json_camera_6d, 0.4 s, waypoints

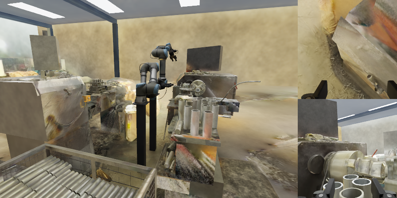R 297 -190 2117, 93 -22 29, 34 25 -91, 57. L 444 -650 2818, 43 81 39, 47 16 -87, 87. Camera 1384, 0 -98 -22
{"right": {"position": [0.297, -0.190, 2.117], "rotation": [-0.125, -0.945, -0.303, 0.343, 0.245, -0.907], "gripper": 0.057}, "left": {"position": [0.444, -0.650, 2.818], "rotation": [0.765, -0.560, 0.317, 0.475, 0.158, -0.866], "gripper": 0.087}}

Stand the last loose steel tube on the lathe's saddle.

{"done": true}
